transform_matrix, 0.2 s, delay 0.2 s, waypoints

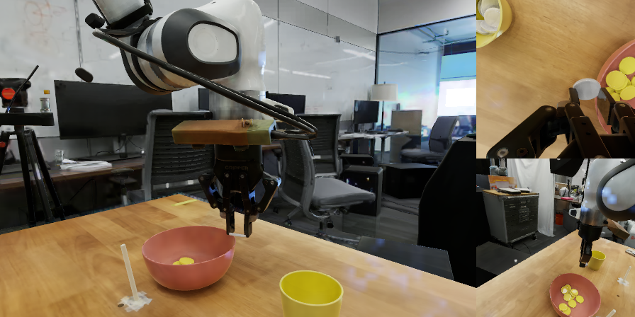R 571 8 114, -1 -1 -100, -49 87 -1, 28. Camera 270 -352 296, 63 76 -14, 77 -64 -2
matrix: -0.870 -0.494 -0.005 0.571 -0.494 0.870 -0.010 0.008 0.009 -0.006 -1.000 0.114; gripper: 0.028

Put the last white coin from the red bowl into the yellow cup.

matrix: -0.859 -0.512 0.001 0.561 -0.512 0.859 0.002 -0.128 -0.002 0.002 -1.000 0.114; gripper: 0.000
